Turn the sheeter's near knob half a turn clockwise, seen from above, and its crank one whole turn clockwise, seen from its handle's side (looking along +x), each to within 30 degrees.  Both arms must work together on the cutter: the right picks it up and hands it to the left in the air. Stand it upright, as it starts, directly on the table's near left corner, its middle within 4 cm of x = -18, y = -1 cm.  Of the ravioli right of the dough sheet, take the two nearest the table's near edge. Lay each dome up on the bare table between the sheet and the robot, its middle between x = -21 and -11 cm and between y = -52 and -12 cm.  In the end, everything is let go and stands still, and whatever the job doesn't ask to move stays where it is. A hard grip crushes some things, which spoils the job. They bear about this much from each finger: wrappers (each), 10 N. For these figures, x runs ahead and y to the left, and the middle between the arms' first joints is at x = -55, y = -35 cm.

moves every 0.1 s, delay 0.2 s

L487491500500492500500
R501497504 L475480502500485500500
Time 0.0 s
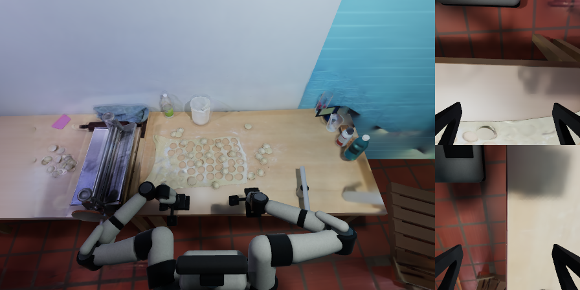C556 R539785353500600504498496600089e596700299 L450786352501600500400501497089e390727290

R501497504 L466476501500482502500
R501498503 L466480497499482502500e511381498
R501498503 L463480494498481503500e521396494
R501498503 L459471502500481505500
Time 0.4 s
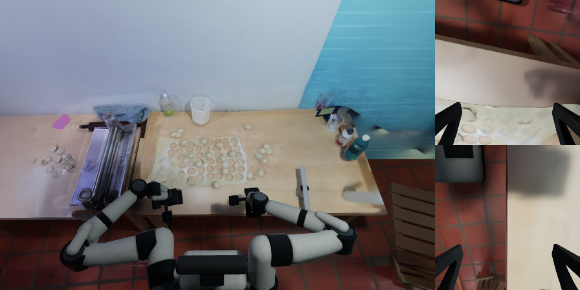C556 R539785353500600504498496600090e596700299 L441779353504600501403504477089e388706287

R501499502 L466469507502482502500
L466474505501481501500
L466476503501481501500
L466477506501482501500
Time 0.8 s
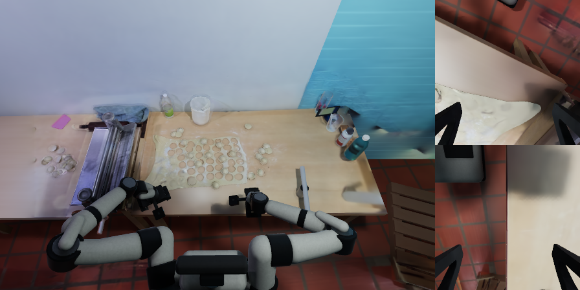C556 R539785353500600504498496600090e596700299 L426770351501600499414500449089e396676283

L477485504501488501500
L477486503501489501500
L473486501500485500500
L476487503501488501500e502496492
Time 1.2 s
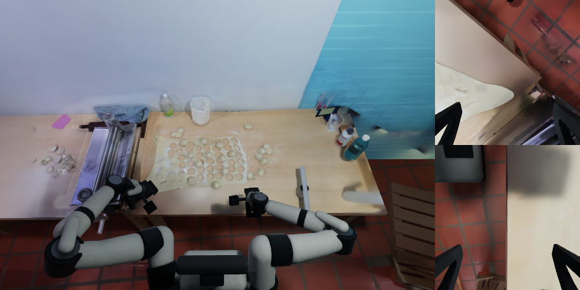C556 R539785353500600504498496600090e596700299 L416764353500600500425500434089e400669280

L476487504501488501500e501498492
L473488504500485500500
L477490505501488501500
L479492502500488501500
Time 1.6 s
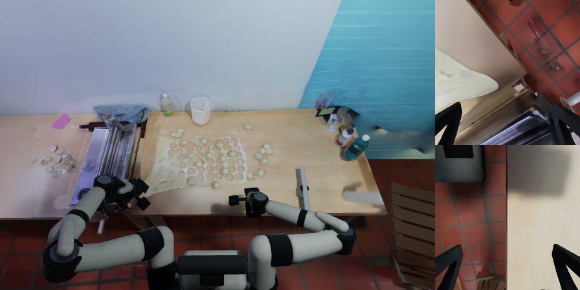C556 R539785353500600504498496600090e596700299 L406760353501600499439500421089e402667278

L475491501500485500500
L465490503500481501500
L466490503500480501500
L466492503500480500500
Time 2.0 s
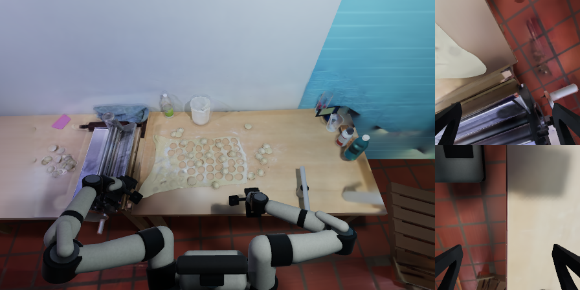C556 R539785353500600504498496600090e596700299 L396757355501600500456500410089e402666277

L465494502500481500500
L464497502500481500500
L465498502499481500500
L465499502499481499500
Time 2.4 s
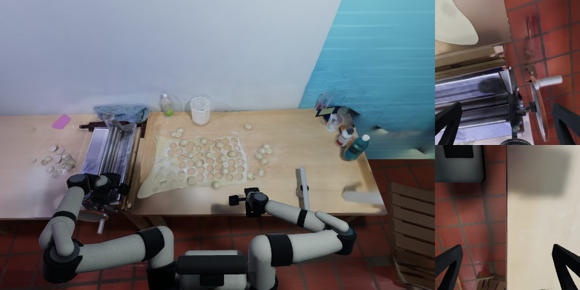C556 R539785353500600504498496600090e596700299 L381753356500600501482501402089e402666277

L466499504500481499500
L466498506501482500500
L467498505500482500500
L469499504500483499500
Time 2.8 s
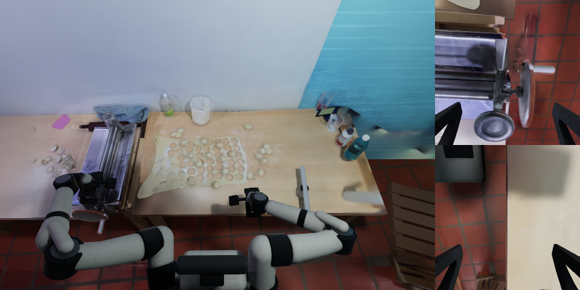C556 R539785353500600504498496600090e596700299 L366752356499600500510500401089e400669280

L475500504500486499500
L480500504500488499500
L491501503500494499500
L492501502500495499500
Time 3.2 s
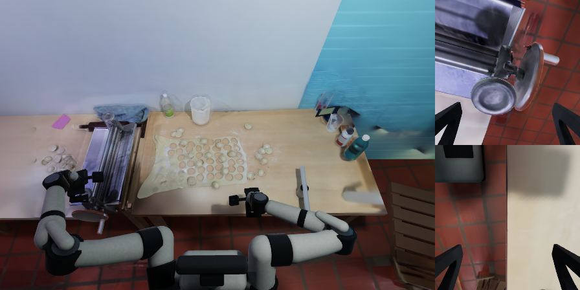C556 R539785353500600504498496600090e596700299 L353751358499600500532500405089e398674282

L491500502500494499500
L490499503500494499500
L493500502500496499500
L495500502500496499500
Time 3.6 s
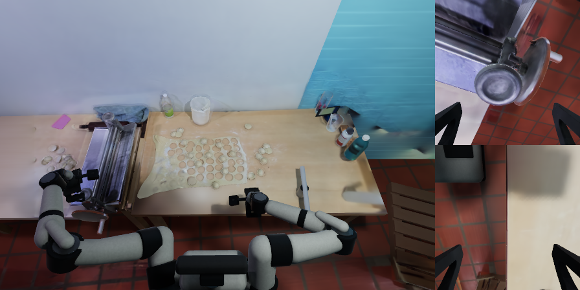C556 R539785353500600504498496600090e596700299 L349751358499600500540500409089e396676284

L496500501500496500500
L497500503
L497500503500498499500
L496500502500497499500
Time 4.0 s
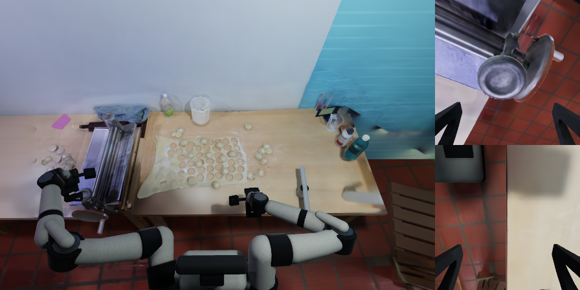C556 R539785353500600504498496600090e596700299 L346751358499600500545500411089e395678285

L496500501
L499500501
hold
hold
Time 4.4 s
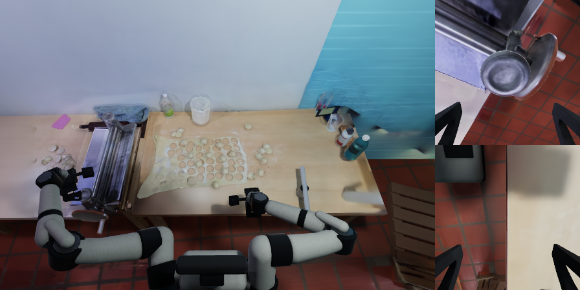C556 R539785353500600504498496600090e596700299 L344751359500600500548500412089e395680285

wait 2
L502504501500492500500
L502507502500484500500
L505510502500482500500
L504511503501482500500
